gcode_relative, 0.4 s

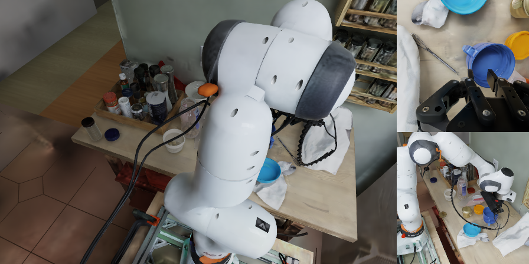R 506 -106 137, 0 16 -99, 8 98 16, 30. Camera -202 -32 854, 60 22 -77, 35 -94 0

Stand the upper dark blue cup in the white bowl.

G91 G1 X0.5 Y-1.2 Z-2.0 A0.4 B0.2 C-0.2 S30.0
